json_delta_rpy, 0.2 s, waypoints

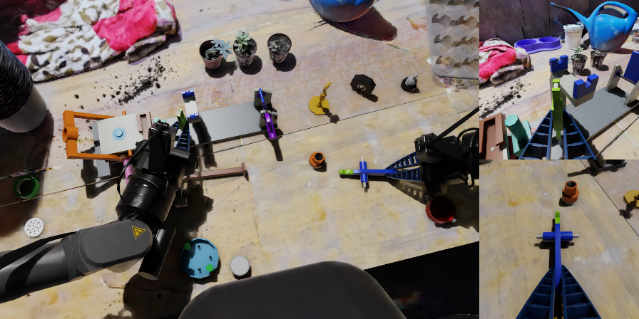R 310 -374 20, 16 68 -72, 97 -23 -1, 8. L 484 42 78, 86 -44 -26, -46 -89 0, 12. Camera 144 -7 841, 30 -6 -95, -21 -98 0

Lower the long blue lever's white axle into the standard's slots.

{"right": {"position": {"x": 6.5, "y": 7.6, "z": 38.5}, "rotation": {"roll": -0.2, "pitch": -0.7, "yaw": 0.4}, "grip": 0.00}, "left": {"position": {"x": -0.1, "y": -0.2, "z": -0.1}, "rotation": {"roll": -0.1, "pitch": 0.0, "yaw": 0.1}, "grip": 0.00}}
